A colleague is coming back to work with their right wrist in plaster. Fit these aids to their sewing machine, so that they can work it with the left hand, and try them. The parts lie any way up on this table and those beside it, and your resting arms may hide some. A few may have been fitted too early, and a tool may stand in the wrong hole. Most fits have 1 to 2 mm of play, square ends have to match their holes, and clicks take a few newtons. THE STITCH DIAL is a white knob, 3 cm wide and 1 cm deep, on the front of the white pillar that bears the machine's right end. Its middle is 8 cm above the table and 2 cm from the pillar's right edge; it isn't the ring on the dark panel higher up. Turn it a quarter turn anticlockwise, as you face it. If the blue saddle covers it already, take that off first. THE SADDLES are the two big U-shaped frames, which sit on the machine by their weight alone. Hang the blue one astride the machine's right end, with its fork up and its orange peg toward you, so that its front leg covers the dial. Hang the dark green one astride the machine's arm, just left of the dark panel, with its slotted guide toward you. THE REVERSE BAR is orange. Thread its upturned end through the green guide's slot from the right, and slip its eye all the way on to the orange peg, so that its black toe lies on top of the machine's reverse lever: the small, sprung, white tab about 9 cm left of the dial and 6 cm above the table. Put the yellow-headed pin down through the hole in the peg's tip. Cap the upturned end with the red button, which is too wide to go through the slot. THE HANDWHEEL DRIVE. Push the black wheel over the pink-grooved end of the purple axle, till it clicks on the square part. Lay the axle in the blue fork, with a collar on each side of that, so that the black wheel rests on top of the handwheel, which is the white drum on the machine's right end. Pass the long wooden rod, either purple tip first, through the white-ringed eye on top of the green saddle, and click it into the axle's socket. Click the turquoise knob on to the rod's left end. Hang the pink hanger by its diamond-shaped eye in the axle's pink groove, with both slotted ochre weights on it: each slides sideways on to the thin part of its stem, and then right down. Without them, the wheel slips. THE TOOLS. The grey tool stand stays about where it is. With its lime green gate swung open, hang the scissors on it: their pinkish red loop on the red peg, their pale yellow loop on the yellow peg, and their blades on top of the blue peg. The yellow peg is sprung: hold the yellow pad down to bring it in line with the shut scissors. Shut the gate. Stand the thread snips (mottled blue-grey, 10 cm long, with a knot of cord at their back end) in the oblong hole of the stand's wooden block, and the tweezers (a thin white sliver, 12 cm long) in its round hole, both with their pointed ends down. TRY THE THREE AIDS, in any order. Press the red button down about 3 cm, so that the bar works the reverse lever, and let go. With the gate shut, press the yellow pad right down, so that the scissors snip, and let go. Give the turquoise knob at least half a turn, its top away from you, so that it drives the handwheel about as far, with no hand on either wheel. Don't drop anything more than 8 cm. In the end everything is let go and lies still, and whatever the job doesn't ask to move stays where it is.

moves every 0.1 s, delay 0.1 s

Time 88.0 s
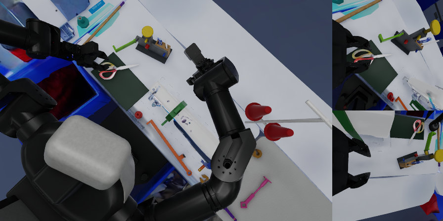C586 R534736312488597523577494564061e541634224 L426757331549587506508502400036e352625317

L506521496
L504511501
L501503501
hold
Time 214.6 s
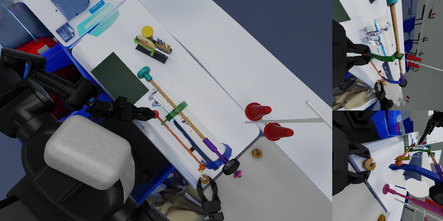C586 R550775183485550585598500518045e524678131 L488736263586550493504478403000e355686304

R499499499501501500460
R499500499500500500460
R500494500
R501488500
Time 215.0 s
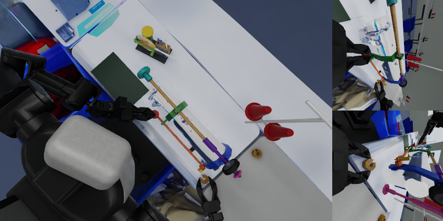C586 R550774183485550585598500517045e524678130 L488736263586550493504478403000e355686304

R500488499
R498488499
R498486500
R500485499
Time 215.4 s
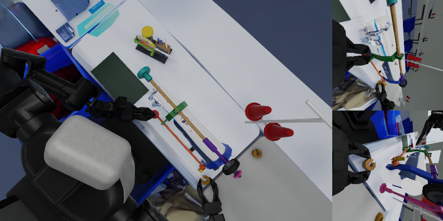C586 R550769183485550585598500517045e526672129 L488736263586550493504478403000e355686304

R499486499
R498486500
R498485500
R498490500
